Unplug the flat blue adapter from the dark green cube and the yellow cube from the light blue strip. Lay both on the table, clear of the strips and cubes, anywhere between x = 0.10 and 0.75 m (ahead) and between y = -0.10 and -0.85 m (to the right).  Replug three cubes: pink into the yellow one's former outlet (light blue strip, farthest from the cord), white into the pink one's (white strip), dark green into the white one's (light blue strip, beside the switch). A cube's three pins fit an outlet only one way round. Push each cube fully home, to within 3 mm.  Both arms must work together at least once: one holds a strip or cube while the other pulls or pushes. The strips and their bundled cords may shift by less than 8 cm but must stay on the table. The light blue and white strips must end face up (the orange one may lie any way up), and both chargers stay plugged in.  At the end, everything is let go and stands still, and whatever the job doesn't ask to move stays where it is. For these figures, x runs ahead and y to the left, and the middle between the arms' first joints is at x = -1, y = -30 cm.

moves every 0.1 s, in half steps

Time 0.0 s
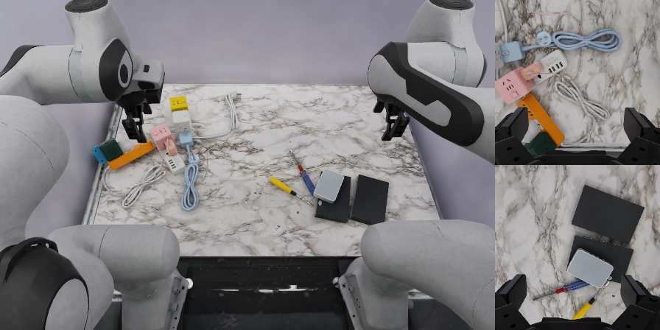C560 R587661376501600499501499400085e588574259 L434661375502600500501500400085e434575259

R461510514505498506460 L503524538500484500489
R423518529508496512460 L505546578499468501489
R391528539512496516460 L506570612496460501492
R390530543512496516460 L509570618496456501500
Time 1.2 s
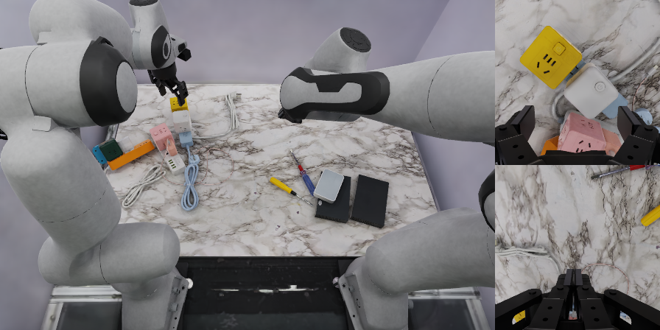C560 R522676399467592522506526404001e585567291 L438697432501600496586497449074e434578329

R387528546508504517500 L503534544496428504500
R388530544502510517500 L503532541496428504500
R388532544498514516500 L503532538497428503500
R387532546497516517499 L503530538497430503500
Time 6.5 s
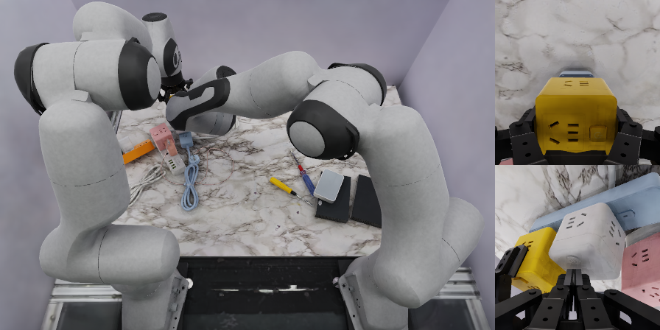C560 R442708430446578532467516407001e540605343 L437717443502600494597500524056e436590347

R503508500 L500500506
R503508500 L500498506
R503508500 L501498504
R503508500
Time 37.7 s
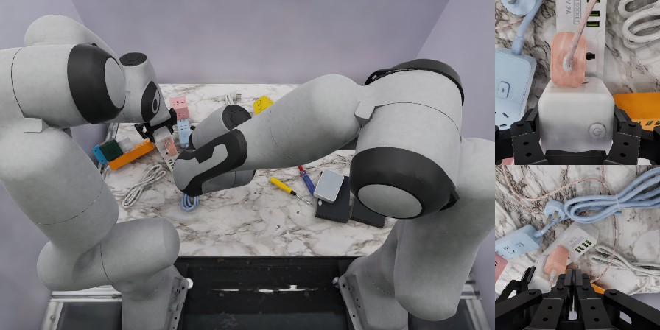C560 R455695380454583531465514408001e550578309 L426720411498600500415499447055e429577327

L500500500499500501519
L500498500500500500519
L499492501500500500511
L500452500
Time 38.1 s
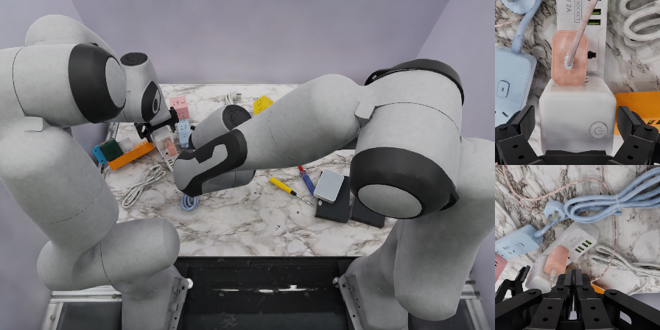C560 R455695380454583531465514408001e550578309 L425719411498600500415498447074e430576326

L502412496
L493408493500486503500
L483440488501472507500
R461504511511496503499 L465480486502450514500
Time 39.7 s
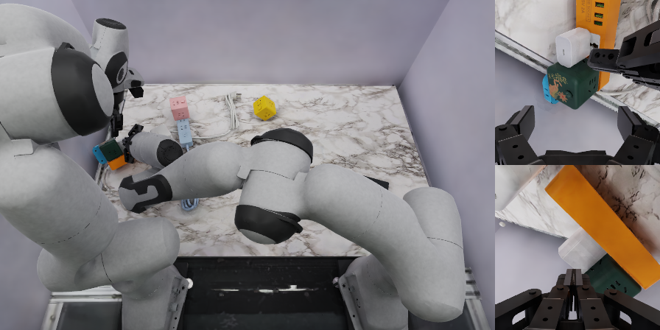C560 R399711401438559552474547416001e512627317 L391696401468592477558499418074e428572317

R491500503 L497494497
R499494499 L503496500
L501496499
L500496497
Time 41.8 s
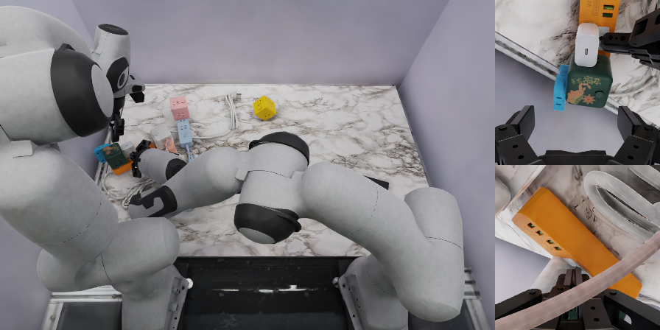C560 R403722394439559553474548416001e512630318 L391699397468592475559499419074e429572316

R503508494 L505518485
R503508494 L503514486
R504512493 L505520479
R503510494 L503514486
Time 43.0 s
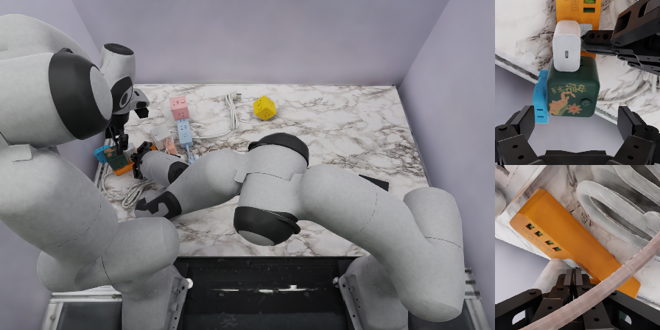C560 R404723393438558553473548417001e511630317 L393705390467591476558499418074e429572315

R502510496
R502510496
R502510496
R502510496
R502510496
R502510496
R502510496
R502510496
R502510496
R502510496
R502510496
R502510496 L500534503500508500500
R502510496 L500566506499516499500
R502510496 L501582501499512499500
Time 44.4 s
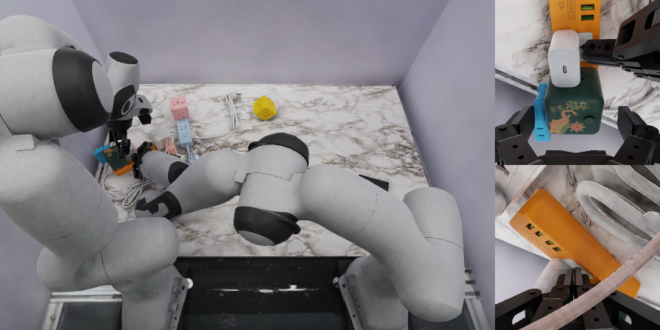C560 R404723393438558553473548417001e511630317 L393714391466592478552499415074e428573320

R502510496 L499564501
R502510496 L496524504501500501468
R502510496 L498506504500500500468
R502510496 L499500501500500500471
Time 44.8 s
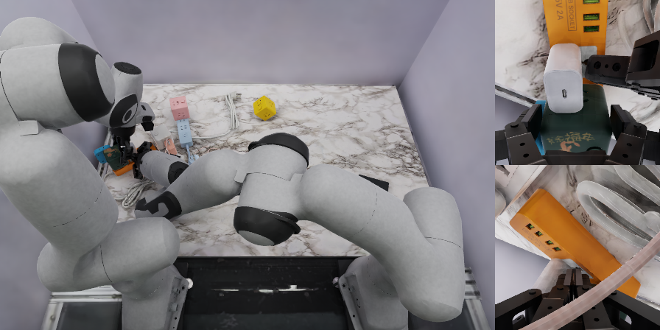C560 R404723393438558553473548417001e511630317 L393719391466592478552499414058e426576325

R502510496 L501500499500500500481
R502510496 L500502497500500500488
R502510496 L500502497500500500488
R502510496 L500502497500500500488
R502510496
R502510496
R502510496
R502510496
R502510496
R502510496
R502510496
R502510496
R503512494 L500502500500490500490
R503516494 L500502500500482500490
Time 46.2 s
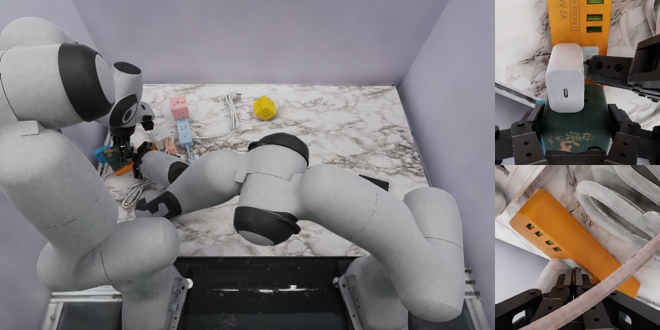C560 R404723393438558553473548417001e511630317 L393719391467592478556500417054e426576325

R504520493 L500498500499488499490
R504524493 L500496500
R504522493 L501492499
R504522493 L501488499
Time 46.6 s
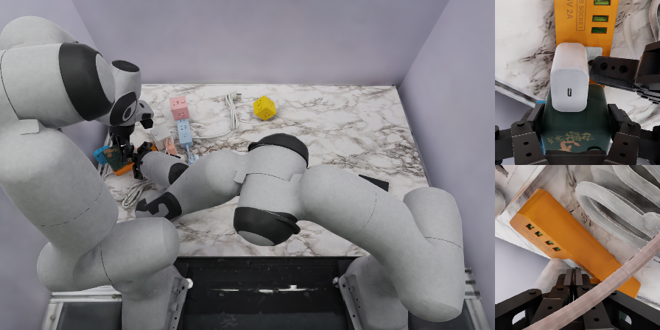C560 R404723393438557554473548417001e511631317 L393719391468592477558500419054e426576325

R504522493 L501480499
R504522493 L500472500
R506522495 L500474500
R506524495497498494499 L501480501
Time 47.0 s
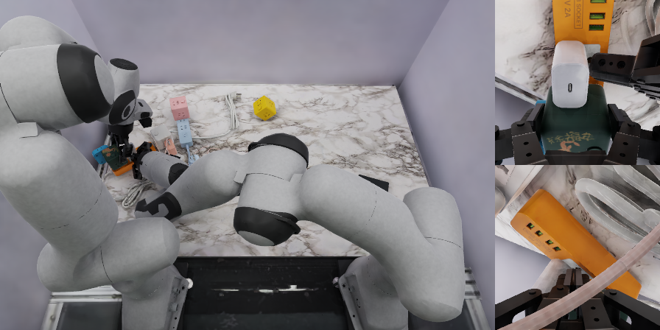C560 R404723393437557554473549417001e511631317 L393717391468592476558499419054e426575324

R506526495497498494499 L501486504
R506522497 L501492504
R506522497 L501494504
R506522497 L501496504
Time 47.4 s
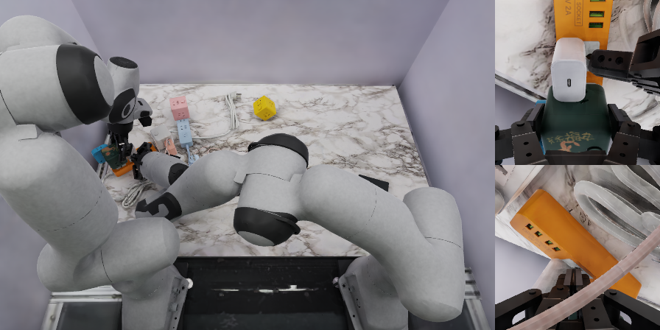C560 R404723393437557554473549417001e511631317 L393716391468592476558499419054e427575323

R506522497 L500496503
R506522497
R506522497
R506522497
R506522497
R506522497
R506522497
R506522497 L500458500
R506522497 L499418501
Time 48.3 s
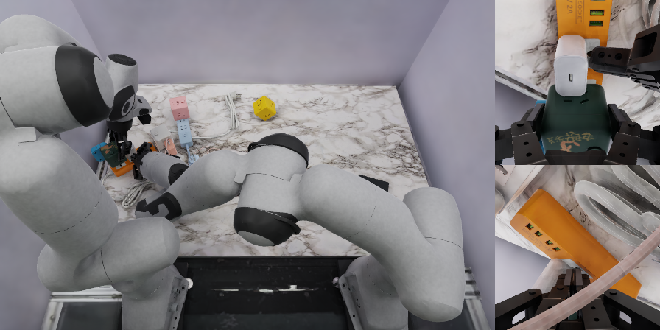C560 R404723393437557554473549417001e511631317 L393711392468592476558500419054e427574321

R500506503 L497386520
R494488508 L497392535
R488478519 L508428547497490500490
R482468525 L520452545497482500490
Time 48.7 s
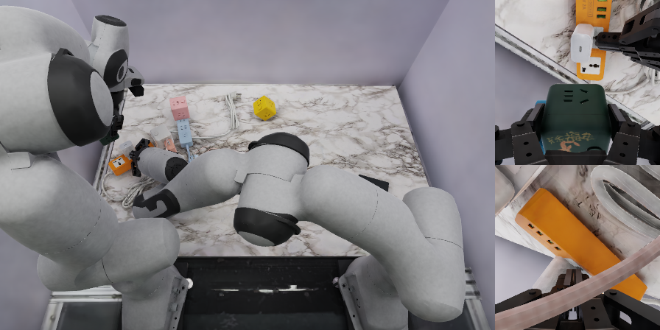C560 R402721395438559553474548416001e512629317 L394691399469592476562500421054e430572314

R498462507 L548478554497460500490
R519456485 L567490569497440500490
R552436468496502501540 L581494575494432500490
R572418466493504501540 L581496572496430501490
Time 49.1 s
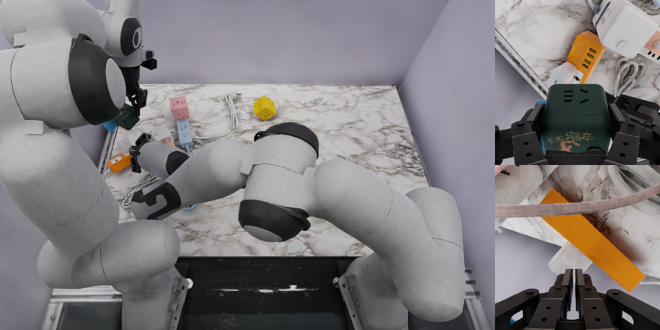C560 R408711393439559552473546416009e516618316 L409688412483592464590499456054e430577327

R592416485486512502540 L585498549499428501490
R602428501480518505532 L591502536499428501490
R606438508479520506524 L596510520499430501490
R606436508480520505516 L596512517499430501490
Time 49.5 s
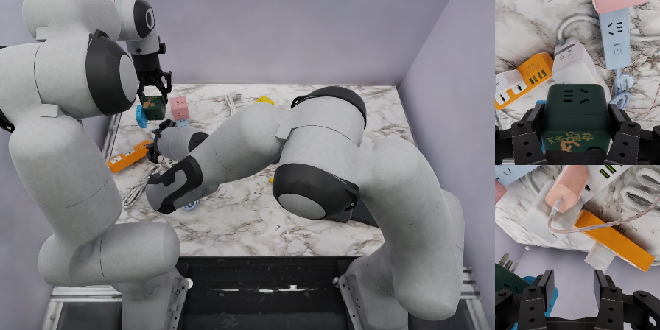C560 R429696393443564552459533415041e530596317 L429688420504591460600499508054e431581335

R607438506477520505508e583414483 L596514514499430501490
R606444505474522505500 L596514514499428501490
R614458511474522505500 L593516514500430500490
R617464514476524506500 L589516513500434500490
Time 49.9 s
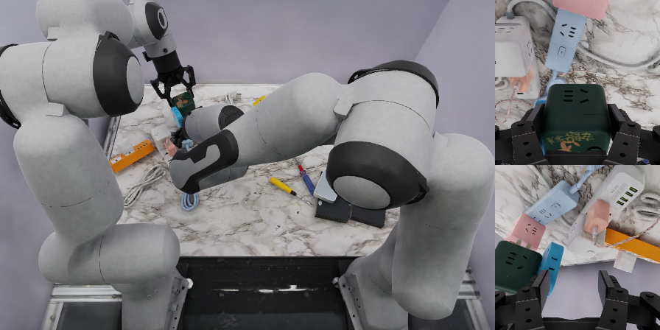C560 R452685396449571549444516419045e547581313 L450690423524591467582499557054e434581336

R609468513476522506500 L565510508499452501490
R600472513476522506500 L545508504499466501490
R559490516483514505500 L518506502500482503490
R529510522490508504500 L501506499
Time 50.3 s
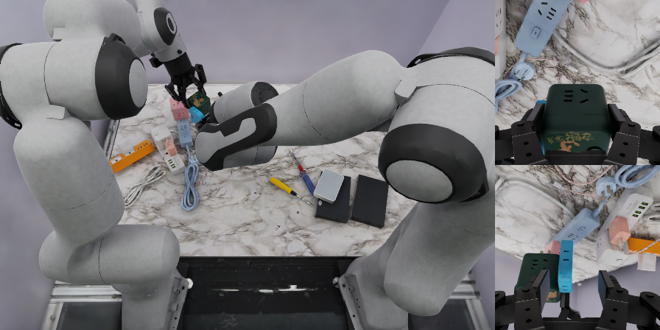C560 R469682399453576544433502426045e560574312 L459691424530591472568500573054e435580334

R498532524496506501500 L494502497
R485532525 L494502500
R480514511 L496504498
R493500504 L496504498
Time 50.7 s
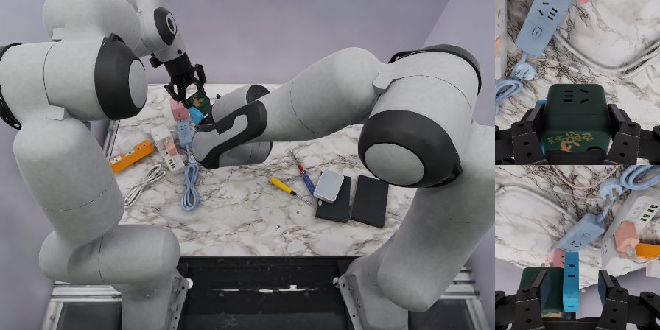C560 R468688403454577544431501427045e556577318 L458691424530591472568500573054e435580334

R503490503 L496504498
R500494497
hold
hold
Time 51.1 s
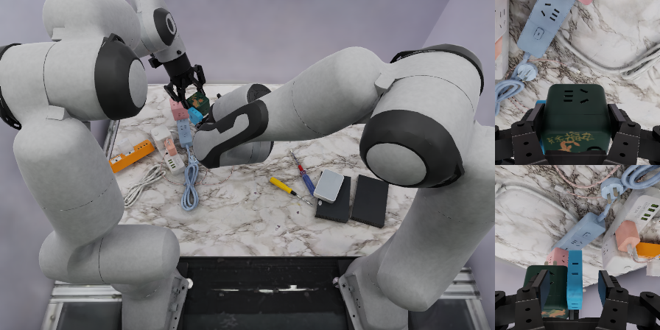C560 R468687403454577544431501427045e557577318 L458692424529591472568500573054e435580334

R500496500
hold
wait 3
R488518511499498501493
R477538522497498500493
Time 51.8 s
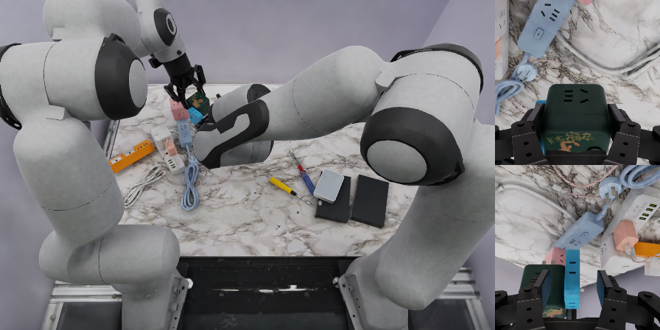C560 R467689404453577544432500427041e556578319 L458692424529591472568500573054e435580334

R472548532499500499495
R472540526
R483514508501500501462
R497504506500500500462
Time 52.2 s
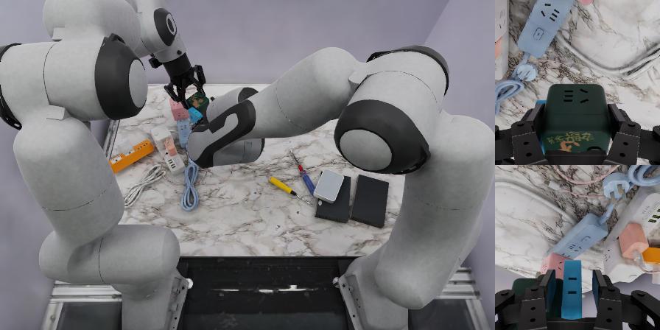C560 R463695408453577544432500427031e552583326 L458692424529591472568500573054e435580334

R500500503500500500465
R497500500500500500474
R499500501500500500483
R499500501500500500484
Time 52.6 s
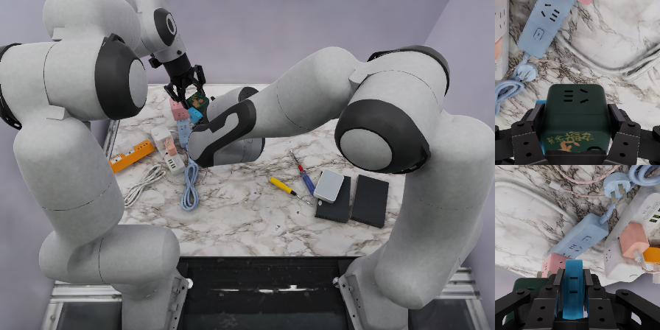C560 R463695408453577543432500427016e552583326 L458692424529591472568500573054e435580334

R499500501500500500484
R493500496500500500484
R489500488
R484500482
R481500480 L503498503
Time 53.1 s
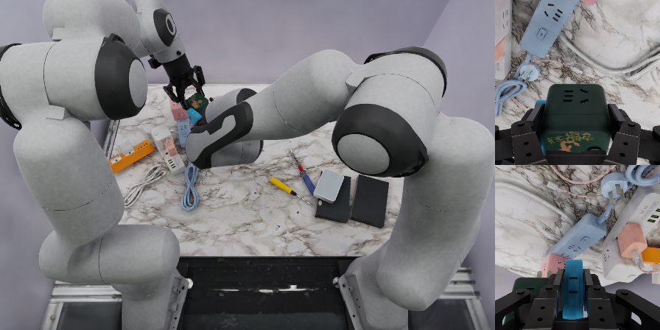C560 R462695407454577544431500427016e550583324 L457692423529591471568501573054e435580334

R477500478 L505498506
R474500475 L507498507
R478500477 L510496510
R482500481 L511496509
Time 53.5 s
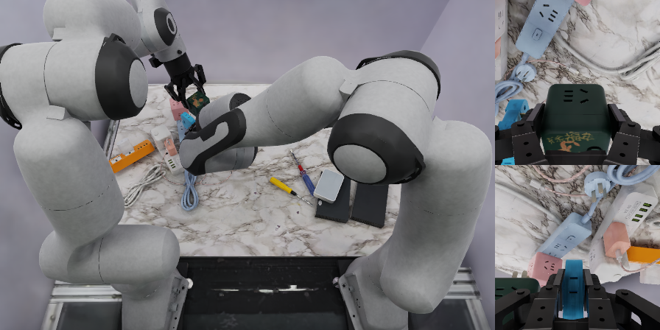C560 R458695402453577543432500427016e548583322 L458692424529591472568500573054e435580334

R506500503
R508500506 L496502498
R500500497
R500500497
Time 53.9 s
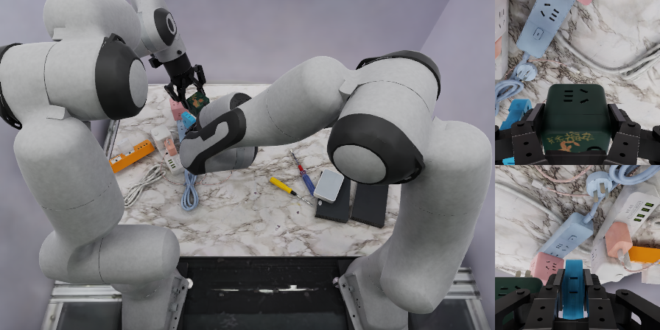C560 R458695403453577544432500427016e548583322 L458692424529591472568500573054e435580334

hold
hold
hold
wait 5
R531500474
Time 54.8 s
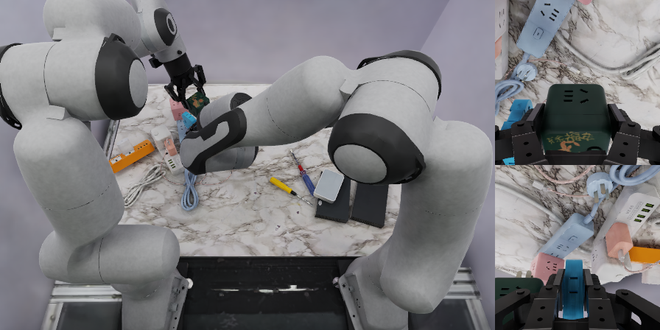C560 R459695402453577543432500427016e549582322 L458692424529591472568500573054e435580334

R561500448
R595496461501508499490
R599496489501514501490
R602496527501520501490
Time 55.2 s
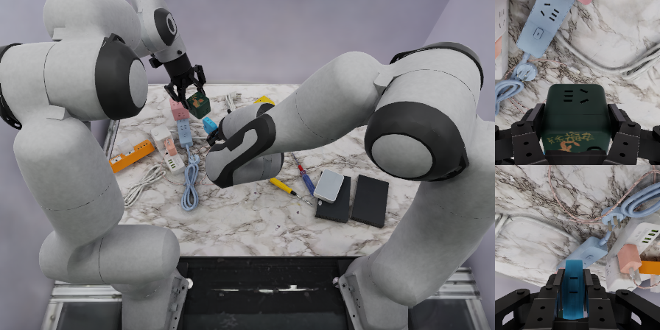C560 R478695398457577547427500432016e559577320 L458692424529591472568500573054e435580334

R615498543501524501490
R613498553500526500490
R601500556500524500490
R590512572501524501490 L476512501499526499490
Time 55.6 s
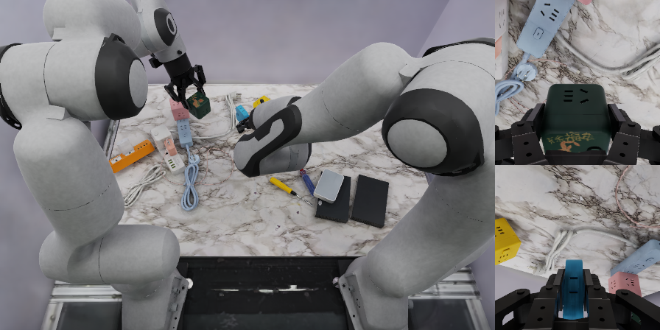C560 R501695410466577554415500447016e566575322 L457692424528591471571500570054e435581335

R582520588501526501490 L450524500497550497490
R573528599501526501490 L435534506492560497490
R569528603501526501490 L436534508492564497490
R569524603501526501490 L455522504494550500490
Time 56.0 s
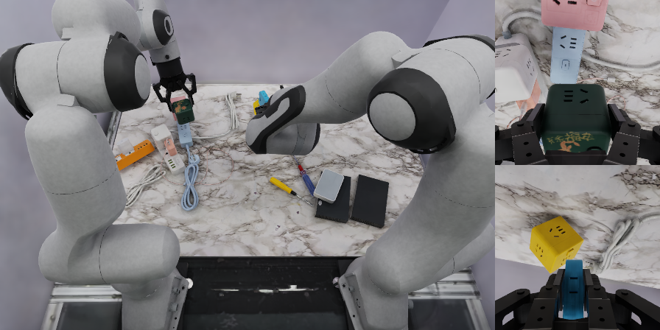C560 R518700430477576561406499465016e566580332 L445699424515590458594500534054e434587343

R573526601501526499490 L467514503497534500490
R570526601501524499490 L484506501499516499490
R569528600500524500490 L496502501
R572528600500526500490
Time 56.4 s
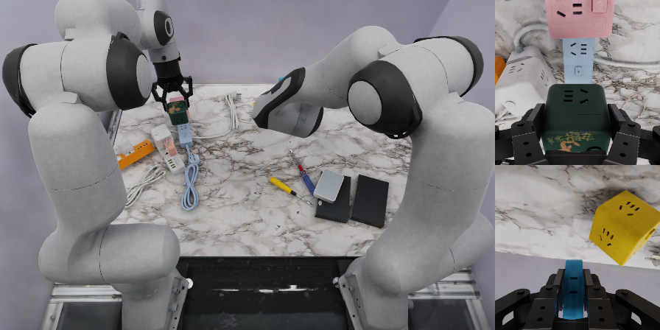C560 R535706450489576564401499483016e564588342 L442700424510589456597500523054e433588345

R572526603500526500490
R550538585501520499490
R540552569501514499490
R521558540501508499490
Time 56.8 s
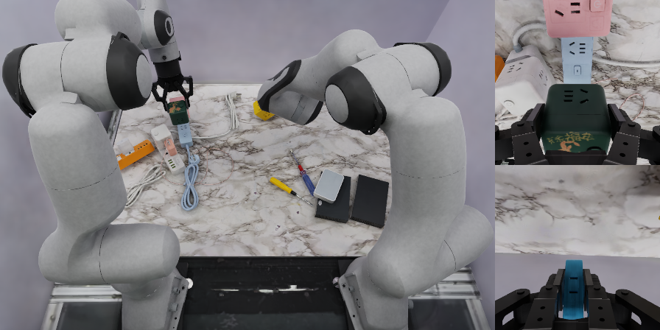C560 R546715466498576565400500497016e560598351 L442700424511589456597500523054e433588345

R506550524
R495522510
R498504504
R500496503
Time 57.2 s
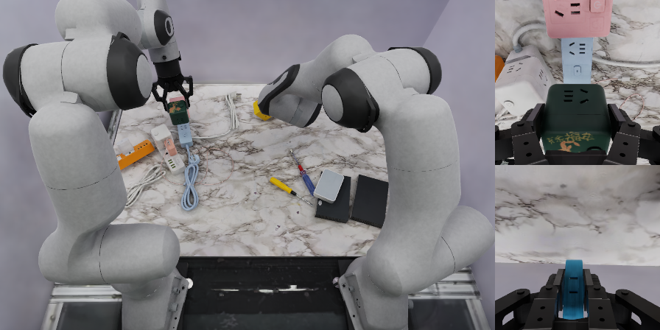C560 R546719468498576565400500497016e560603355 L442700424511589456597500523054e433588345

hold
hold
hold
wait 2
R499520501501502501490 L494514522
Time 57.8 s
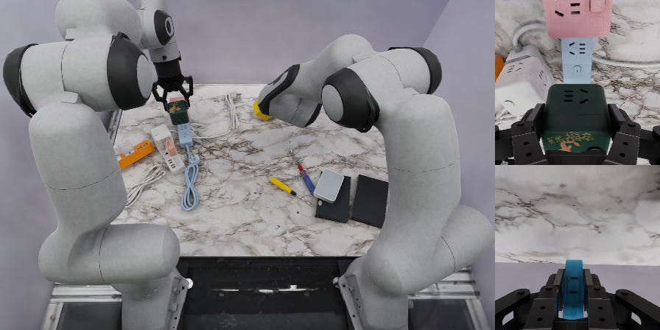C560 R546719468498576565400499498016e561603355 L442700425511589456597500523054e433589346

R499538501 L489528543
R501534501 L490526536
R501518501 L495526513
R497506503 L499524499
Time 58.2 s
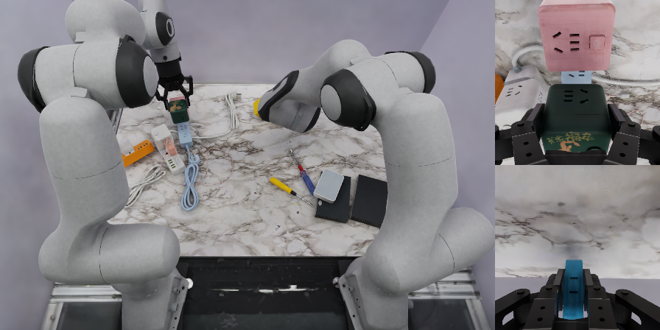C560 R546725468498575566400499498016e561607359 L441706430511589456597500524054e433595351

R497512500 L499532501
R500516500 L497532503
R501506501 L497514503
R499504501 L497506503
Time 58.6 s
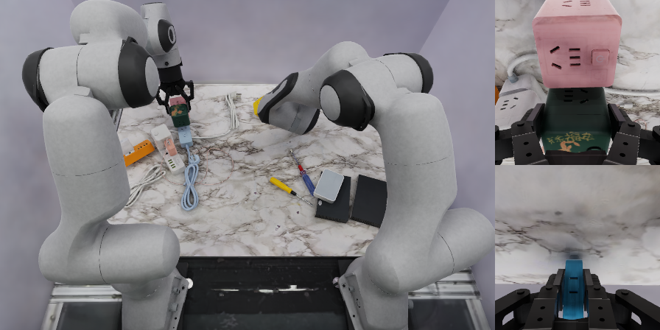C560 R546728468498575566400499498016e561609360 L440711430511589456597500524054e433596353

R499504501 L499510501
R500508500 L499518499
R500506500 L499516499
L499512499
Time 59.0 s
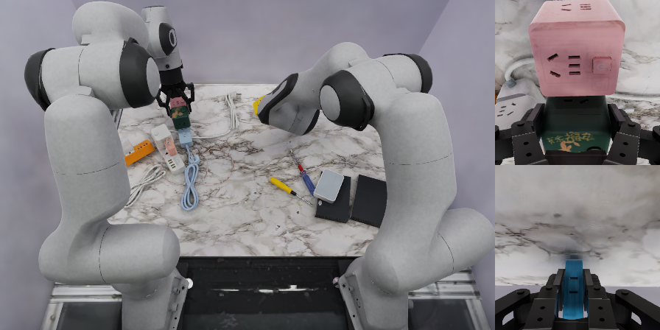C560 R546728468498575566400499498016e561610360 L441713430511589456597500524054e433597354

L500512500
L499512501
L497508500
hold
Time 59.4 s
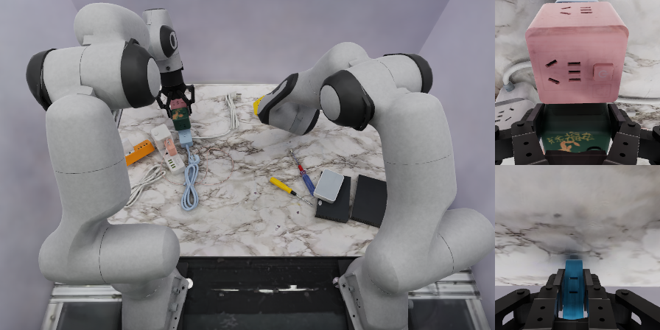C560 R546728468498575566400499498016e562610360 L440715430511589456597500524054e433598354

hold
hold
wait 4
L500506500
L501512499
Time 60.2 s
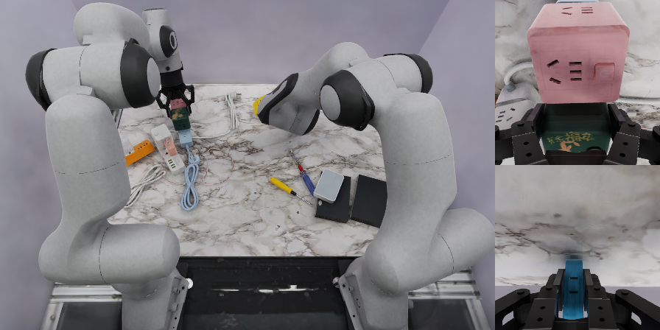C560 R546728468498575566400499498016e562610360 L440715430511589456597500523054e433598354

L501516499
L501518501
L501516501
L501516501
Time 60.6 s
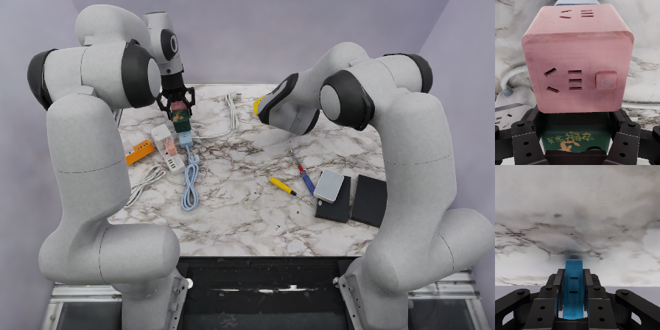C560 R546728468498575566400499498016e562610360 L440718430511589456597500523054e433599355

L500514500
L500512500
L500510500
L499504501
